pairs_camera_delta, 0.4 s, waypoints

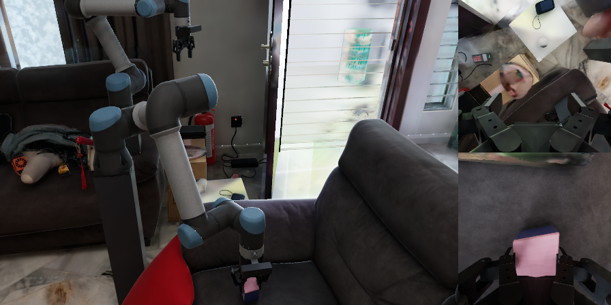R 70 450 1204, 0 89 46, -98 8 -16, 42. L -220 -468 1793, 1 89 45, -51 39 -77, 85. Camera 1467, 0 -89 -46

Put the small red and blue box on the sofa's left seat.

R: position x=+0 y=+3 z=+1 rotation rx=+0.1 ry=+0.6 rz=+0.0 grip=+30 | L: position x=+0 y=+0 z=+0
